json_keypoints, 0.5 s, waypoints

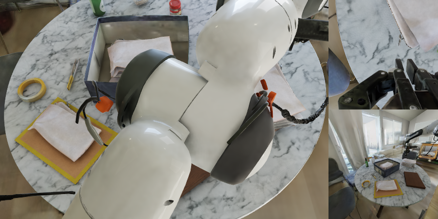R 663 -437 165, 10 -2 -100, 20 98 0, 14. Camera -10 -192 869, 55 10 -83, 5 -99 -9
{"arm": {"points": [651.8, -435.4, 284.3, 660.0, -454.2, 164.8, 666.8, -420.5, 165.0]}}

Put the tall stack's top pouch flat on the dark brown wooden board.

{"arm": {"points": [648.8, -432.0, 221.9, 656.8, -451.3, 102.5, 664.1, -418.0, 102.5]}}
